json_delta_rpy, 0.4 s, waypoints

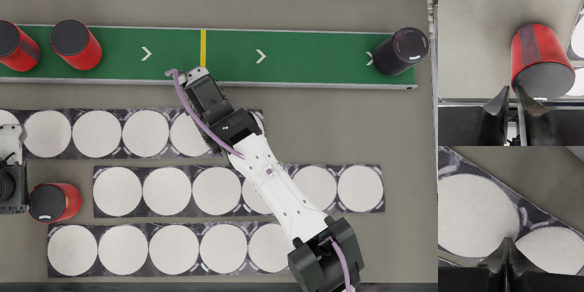R 430 -27 18, 29 18 -94, 51 -86 -1, 0. L 268 346 115, 8 0 -100, 2 -100 0, 11. Camera 303 -12 878, 10 -3 -99, 1 -100 3

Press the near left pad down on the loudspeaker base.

{"right": {"position": {"x": -2.8, "y": -3.9, "z": -13.9}, "rotation": {"roll": -0.6, "pitch": 1.1, "yaw": 0.6}}, "left": {"position": {"x": -0.4, "y": -0.4, "z": 27.7}, "rotation": {"roll": 0.9, "pitch": -6.2, "yaw": 0.0}, "grip": 0.11}}
